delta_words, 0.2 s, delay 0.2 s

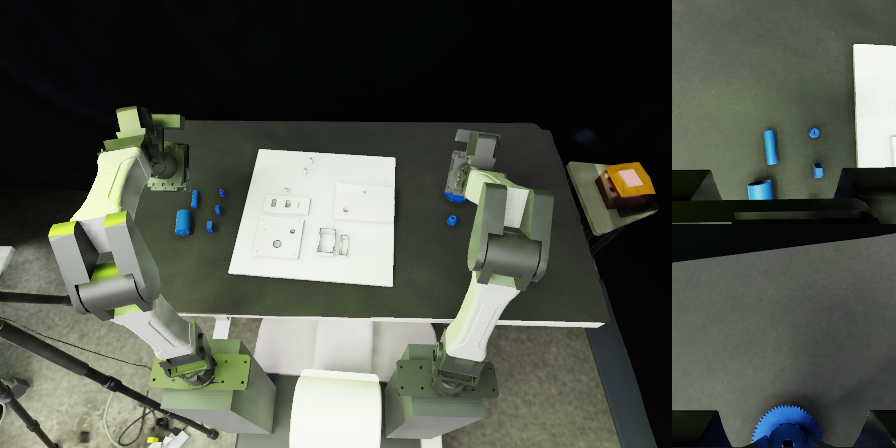R 301 839 617, 14 71 69, 98 0 -19, 30. L -361 751 555, 1 83 55, 100 0 -2, 29. Camera 878, -1 85 52, 100 1 0

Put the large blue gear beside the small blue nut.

R down 6 near 6 tipaway 1 tipright 1 close 30 L tipaway 0 close 1
